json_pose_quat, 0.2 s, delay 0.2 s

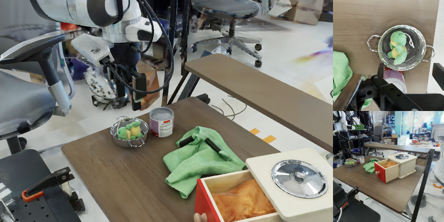R 550 231 110, 1 -2 -100, -3 100 -2, 74. Camera 235 -422 546, 46 70 -54, 84 -55 0
{"arm": {"position": [0.550, 0.231, 0.110], "rotation": [0.004, -0.014, 1.000, -0.009], "gripper": 0.074}}

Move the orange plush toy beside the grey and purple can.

{"arm": {"position": [0.545, 0.230, 0.106], "rotation": [-0.001, -0.011, 1.000, 0.000], "gripper": 0.075}}
